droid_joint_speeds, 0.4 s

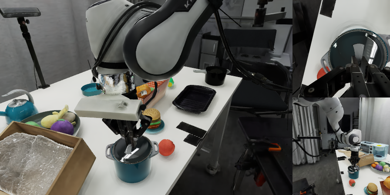R joints -6 26 8 -116 -6 136 106, 579 18 105, -9 -1 -100, 98 -16 -9, 12. Camera 482 397 459, 12 -87 -48, -99 -13 -2

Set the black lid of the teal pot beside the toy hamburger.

[0.02, 0.01, -0.01, 0.01, -0.02, -0.01, 0.01, 1.00]
